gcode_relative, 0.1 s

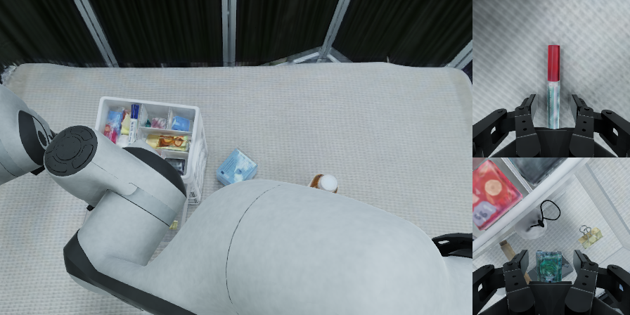R 321 194 170, 1 -2 -100, -65 -76 1, 57. L 471 464 21, 0 -1 -100, -70 71 0, 45. Camera 173 -5 884, 36 1 -93, 6 -100 1

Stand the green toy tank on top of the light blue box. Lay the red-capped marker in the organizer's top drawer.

T1 G91 G1 X-0.2 Y-0.3 Z-0.5
T2 G91 G1 X0.0 Y0.0 Z0.0 A0.0 B0.0 C0.0 S44.7
